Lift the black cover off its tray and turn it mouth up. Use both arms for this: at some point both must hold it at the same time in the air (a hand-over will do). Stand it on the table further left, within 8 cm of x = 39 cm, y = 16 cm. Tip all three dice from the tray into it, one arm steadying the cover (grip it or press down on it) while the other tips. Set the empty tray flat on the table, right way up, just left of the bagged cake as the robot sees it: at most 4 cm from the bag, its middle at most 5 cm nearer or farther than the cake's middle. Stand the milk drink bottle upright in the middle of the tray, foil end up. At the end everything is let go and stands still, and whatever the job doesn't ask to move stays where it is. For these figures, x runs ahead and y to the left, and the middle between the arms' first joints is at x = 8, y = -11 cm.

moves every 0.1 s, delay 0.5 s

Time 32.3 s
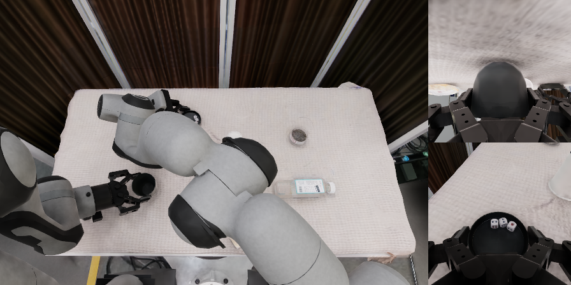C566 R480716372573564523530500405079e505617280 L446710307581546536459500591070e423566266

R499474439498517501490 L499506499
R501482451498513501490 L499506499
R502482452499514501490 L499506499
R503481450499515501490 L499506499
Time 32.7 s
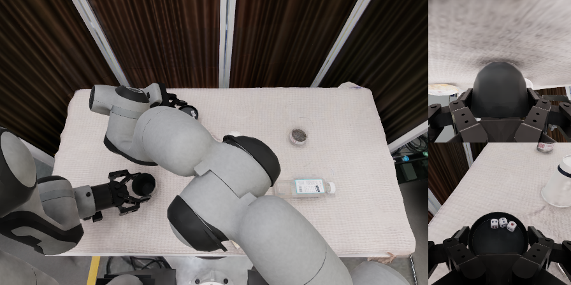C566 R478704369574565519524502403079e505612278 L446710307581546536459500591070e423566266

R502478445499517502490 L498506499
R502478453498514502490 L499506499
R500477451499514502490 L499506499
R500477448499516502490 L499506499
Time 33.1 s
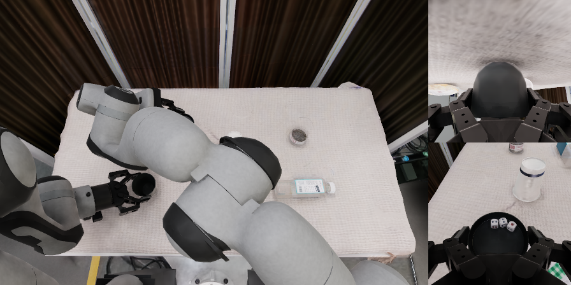C566 R475701356575566509511502401079e504607275 L446710307581546536459500591070e423566266

R499477443499518502490 L499506499
R494477441498521502490 L499506499
R490476442499524502490 L499506499
R493479456499519501490 L499506499
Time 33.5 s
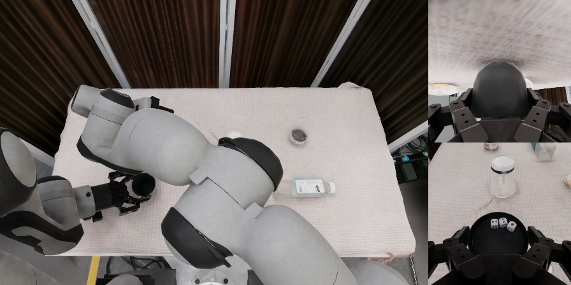C566 R473699345574568499496502400079e504603273 L446710307581546536459500591070e423566266

R489481465499520502490 L499506499
R484484471499522502490 L498506499
R476485475498526503490 L498506499
R470486482498527503490 L499506499
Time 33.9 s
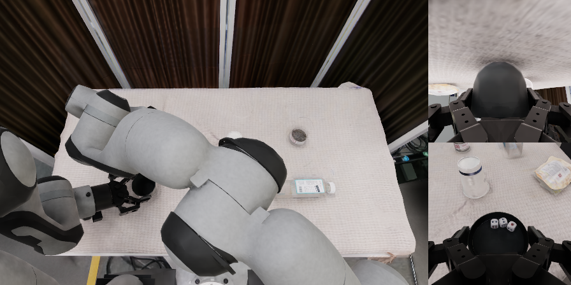C566 R470697331570570484477502403079e505600271 L446710307581546536459500591070e423566266

R466489487498528504490 L499506499
R464492490498529504490 L499506499
R463494490498529503490 L499506499
R463494490498529503490 L498506499
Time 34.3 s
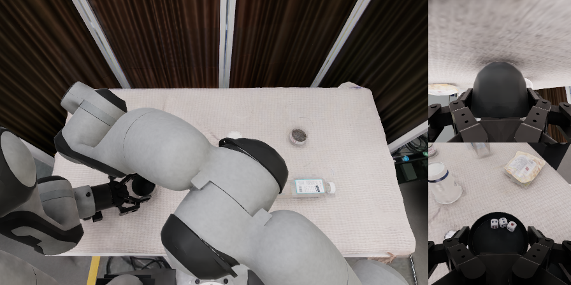C566 R465695322564571471457502410079e505600271 L446710307581546537459500591070e423567266

R462493490498528503490 L498506499
R462491489497528504490 L499506499
R462490489498527505490 L499506499
R461490490499526506490 L499506499
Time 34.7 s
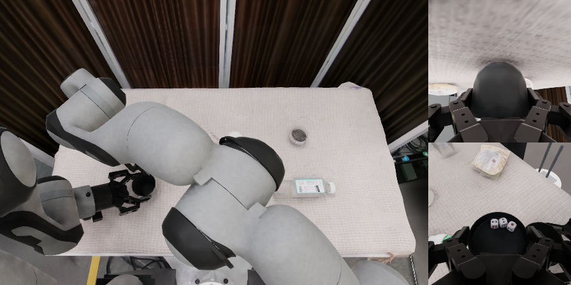C566 R455695319550574455433500426079e505604274 L446710307581546537459500591070e423567266

R469490491503517510490 L498506499
R478489490506508513490 L498506499
R490487487508500514490e512443475 L498506499
R496484483509495515490e515435469 L499506499
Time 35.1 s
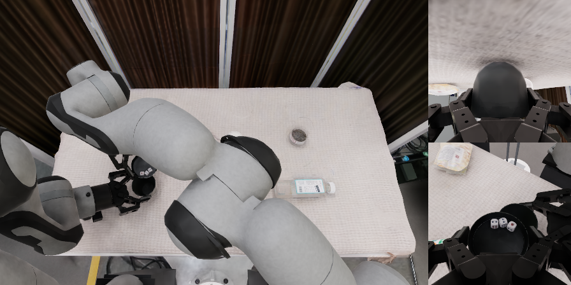C566 R445696316534575444415498447079e505608276 L446710307581546537459500591070e423567266

R499484481511492516490 L500506499
R503485479511490516490 L500506499
R506486478511489516490 L500506499
R508487477510488516490 L500506499
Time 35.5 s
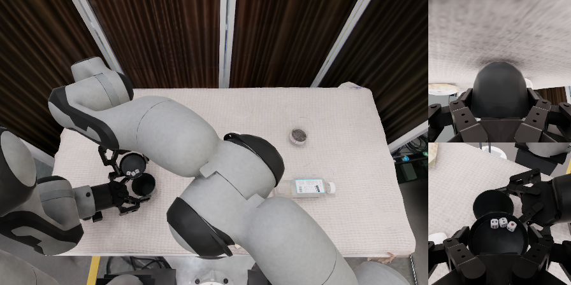C566 R437697317519581445410493458079e506605275 L446710307581546537458500591070e423567266

R510488476511487517490 L500506499
R511488475511486518490 L500506499
R512488474511485520490 L500506499
R513488472511485521490 L500506499
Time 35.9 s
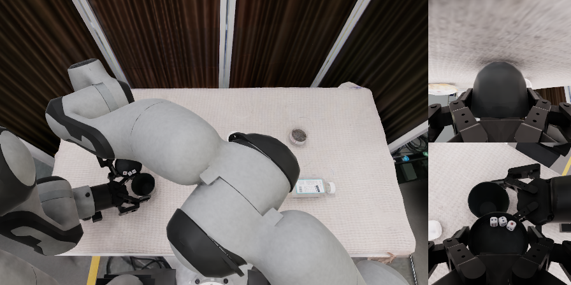C566 R434696317511589457415486450079e509593269 L446710307581546537458500591070e423567266

R514488471510485522490 L500506499
R515488470510485522490 L500506499
R516488470509484523490 L500506499
R517489472509484523490 L500506499
